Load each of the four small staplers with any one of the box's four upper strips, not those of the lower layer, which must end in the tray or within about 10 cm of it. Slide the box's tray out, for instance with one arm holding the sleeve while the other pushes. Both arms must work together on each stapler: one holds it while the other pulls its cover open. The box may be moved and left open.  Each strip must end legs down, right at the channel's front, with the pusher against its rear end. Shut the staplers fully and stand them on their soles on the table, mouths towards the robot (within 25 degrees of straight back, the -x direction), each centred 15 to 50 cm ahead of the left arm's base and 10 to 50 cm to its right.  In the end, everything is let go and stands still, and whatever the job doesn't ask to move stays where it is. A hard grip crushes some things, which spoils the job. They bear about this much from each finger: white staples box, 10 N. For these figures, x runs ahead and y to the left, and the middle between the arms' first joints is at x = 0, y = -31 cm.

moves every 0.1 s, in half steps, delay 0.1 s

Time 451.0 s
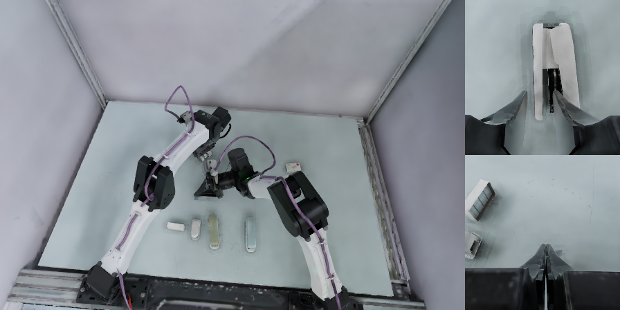C557 R470724356404521481480500598000 L469726401457583537571505571026

R502494504
R502494504
R502494502
R502494502
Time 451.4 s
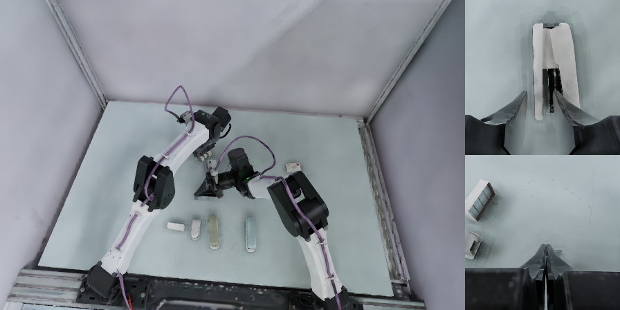C557 R470724356404520481480500598000 L469726401457583537571505571026

R502494502
R502494504
R502496504
hold
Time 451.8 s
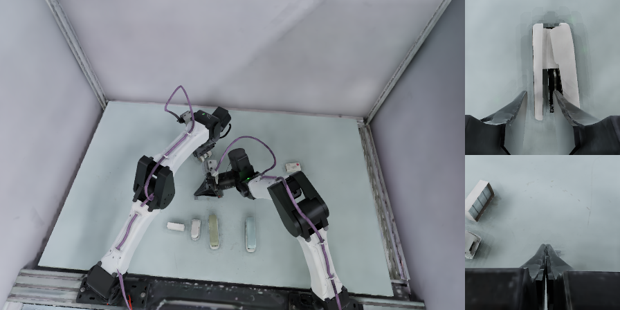C557 R471724357404520481480498598000 L469726401457583537571505571026

hold
hold
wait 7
R502502498500500500540 L500502500
R504502500500500500540
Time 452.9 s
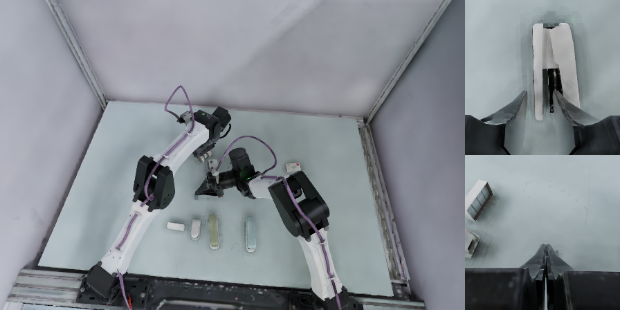C557 R471723357404520481480497598003 L469726401457583537571505570026

R508504502500502500540 L498504498
R510504501500504500513 L498506496
R512504503500504500509 L498506496
R512502505 L498506496
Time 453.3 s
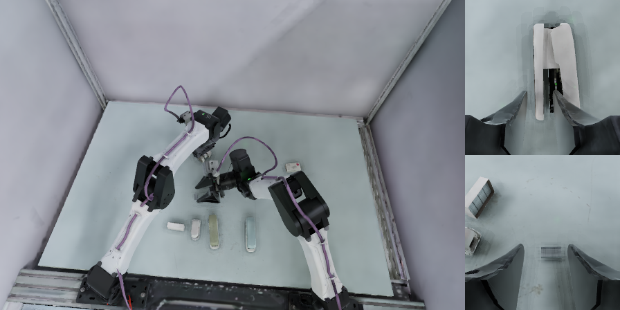C557 R472725356404520481481498598048 L468726401457583537571505570026

R510498507 L500506498500500502473
R508498506 L500506500500500502473
R506498502 L500506498500500502483
R502496502 L502506502500498500491
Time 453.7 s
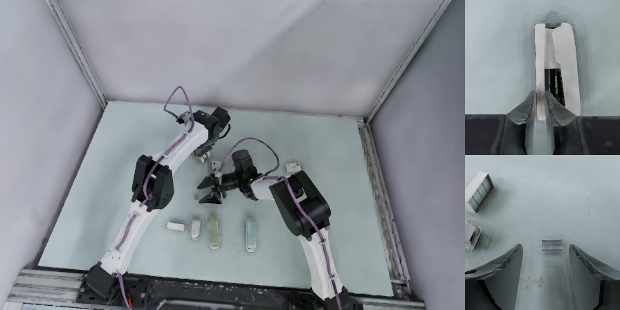C557 R473725357404520482482499598050 L468726400457583536571506570009

R500494502 L502506502500498500491
R500492504 L504506502500500500491
R500494504 L504506506
R500494504 L504506506
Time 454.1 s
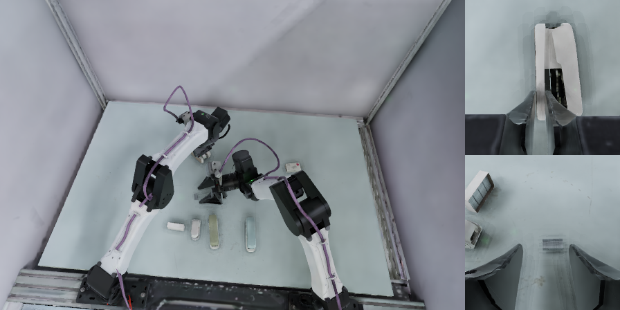C557 R474725357404520483482499598050 L467726400457583535571507570009

L502496498500500500491
L498488492496500502491
L495482488
L495482488496500502491
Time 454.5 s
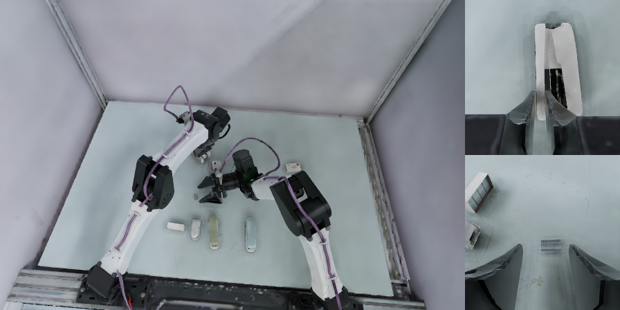C557 R474725357403520483482498598050 L467726400456583535571508570009

L498478492
L500474496500500500491
L502470502
L506466508508500498491
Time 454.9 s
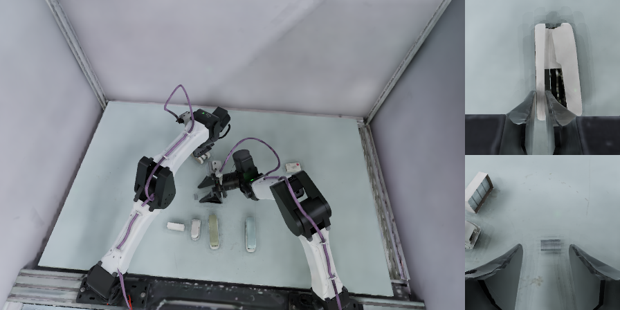C557 R474725357403520483482498598050 L467726399455583533571510570009

L509460512510500495491
L509460514510500495491
L509462514512500493491
L511462515512500493491
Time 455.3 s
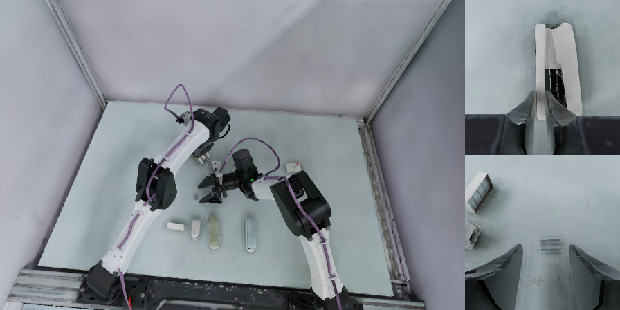C557 R474725357403520483482498598050 L467726398455583532571512570009

L509462514512500493491
L509462514512500493491
L509462516514500493491
L509462516514500493491
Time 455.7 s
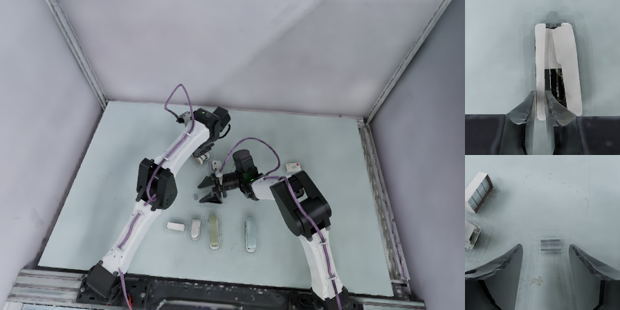C557 R474725357403520483482498598050 L467726398455583532571512570009

L509464514512500493491
L509464514512500495491
L509464514512500495491
L507466514510500495491
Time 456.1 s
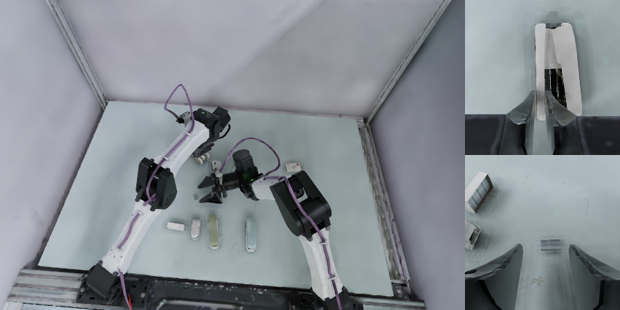C557 R474725357403520483482498598050 L467726398455583532571512570009

L507466512510500495491
L505474510508500498491
L500492500
L498504498
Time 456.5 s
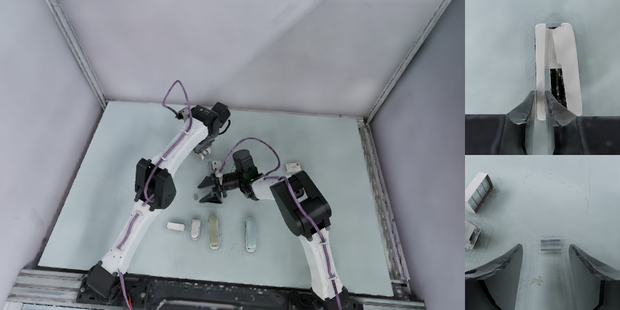C557 R474725357403520483482498598050 L468720400457583536571506570009

L498512498
L498512496
L498514498
L498518496
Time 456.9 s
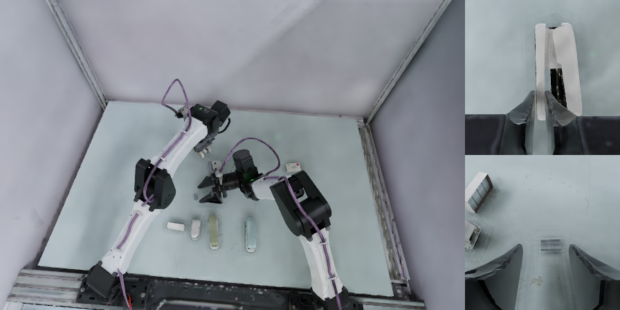C557 R474725357403520483482498598050 L468719401458583537571504570009

L498518494
L498518496
L498522496
L498522496
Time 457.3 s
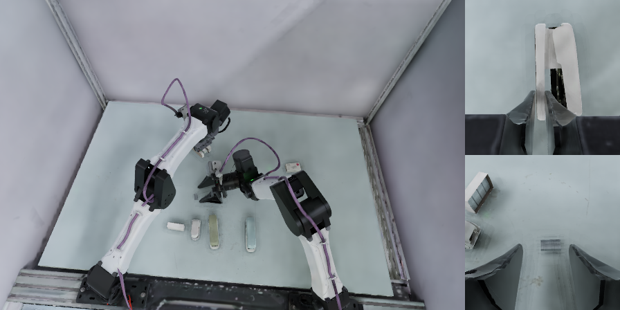C557 R474725357403520483482498598050 L468718401458583537571504570009

L498520496
L498512498
hold
L500496500
